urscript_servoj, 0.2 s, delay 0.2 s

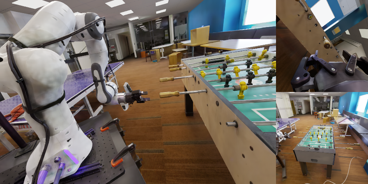R joints 45 53 6 -121 -92 85 -64, 481 174 74, 78 -63 0, -36 -44 82, 88. Camera 142 -426 417, 37 84 -40, 86 -47 -19
servoj([0.7868, 0.9209, 0.1054, -2.1110, -1.6118, 1.4901, -1.1113])
rq_move(0)

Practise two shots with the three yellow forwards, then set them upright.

halt
